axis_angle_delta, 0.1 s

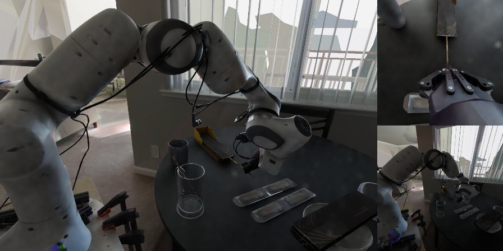R 678 -12 38, 8 58 -81, 99 -14 0, 5. Camera 52 -504 562, 51 76 -39, 83 -56 1

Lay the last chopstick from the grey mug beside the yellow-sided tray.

position: -0.1 1.0 0.0; rotation: -0.18 0.12 -0.98 0.4; gripper: 0.0
